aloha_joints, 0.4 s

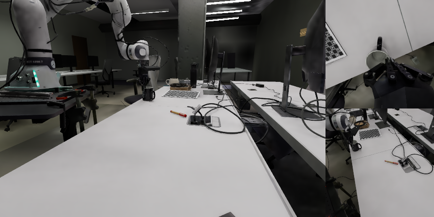R joints 23 50 18 -103 -26 150 -76, 477 412 86, 0 0 -100, -72 -69 0, 6. Camera 507 -928 288, 8 96 -25, 100 -8 -1
[0.402, 0.869, 0.308, -1.804, -0.458, 2.616, -1.323, 0.07]

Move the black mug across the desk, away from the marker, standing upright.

[0.401, 0.876, 0.307, -1.802, -0.464, 2.619, -1.308, 0.00]
